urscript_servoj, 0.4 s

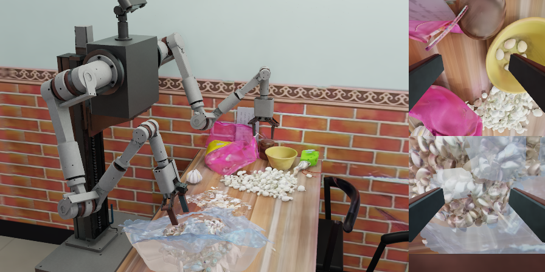R joints 114 -72 -81 -118 21 126 3, 402 -406 116, 30 0 -95, -2 -100 -1, 78. L joints -118 -107 84 -108 25 132 -75, 477 406 121, 2 1 -100, 100 -2 2, 78. Camera 942 -1678 904, -32 88 -34, 94 34 0
servoj([1.9940, -1.2514, -1.4137, -2.0581, 0.3714, 2.1973, 0.0469]) # right
rq_move(0) # right
servoj([-2.0612, -1.8676, 1.4728, -1.8859, 0.4335, 2.2973, -1.3016]) # left
rq_move(0) # left

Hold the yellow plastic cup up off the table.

servoj([1.9940, -1.2514, -1.4137, -2.0590, 0.3719, 2.1973, 0.0469]) # right
servoj([-1.9162, -1.9397, 1.5774, -2.0430, 0.4964, 2.1426, -1.4909]) # left
rq_move(117) # left
